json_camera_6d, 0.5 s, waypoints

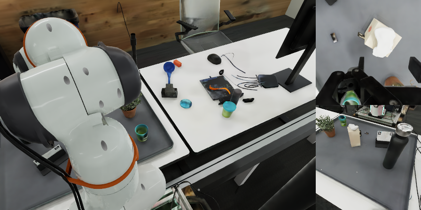R -365 -27 909, -1 68 74, -16 -73 67, 71. Camera 892, 0 -68 -73
{"arm": {"position": [-0.365, -0.027, 0.909], "rotation": [-0.987, 0.114, -0.113, -0.160, -0.729, 0.666], "gripper": 0.071}}

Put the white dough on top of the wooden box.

{"arm": {"position": [-0.363, -0.026, 0.903], "rotation": [-0.987, 0.114, -0.112, -0.160, -0.724, 0.671], "gripper": 0.071}}
